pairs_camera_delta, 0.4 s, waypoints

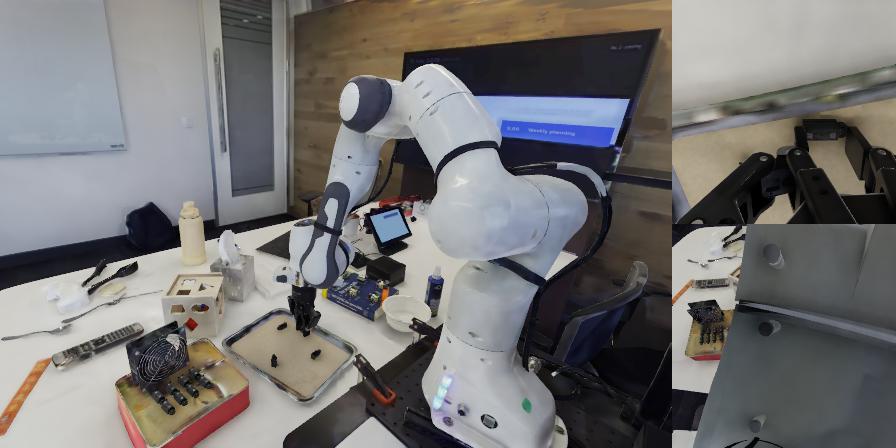R -99 319 987, -5 94 34, 66 29 -69, 33. Camera 664, 6 -94 -35

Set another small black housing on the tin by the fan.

position x=-4 y=-10 z=-14 rotation rx=+0.1 ry=-1.8 rz=-0.6 grip=-33
